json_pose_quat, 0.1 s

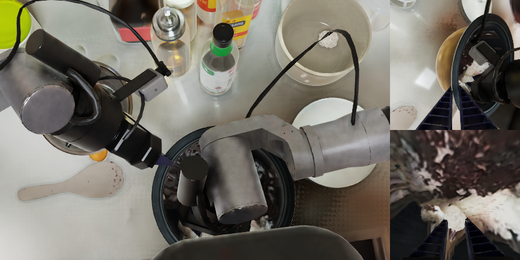R 136 -19 31, -24 10 -97, -42 -91 1, 29. L 270 36 133, -26 -57 -78, -61 -53 59, 12. Camera 159 4 956, 18 -2 -98, -13 -99 0
{"right": {"position": [0.136, -0.019, 0.031], "rotation": [0.025, -0.968, 0.214, 0.127], "gripper": 0.029}, "left": {"position": [0.270, 0.036, 0.133], "rotation": [0.329, 0.875, -0.355, -0.015], "gripper": 0.012}}

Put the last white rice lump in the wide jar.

{"right": {"position": [0.136, -0.019, 0.043], "gripper": 0.027}, "left": {"gripper": 0.002}}
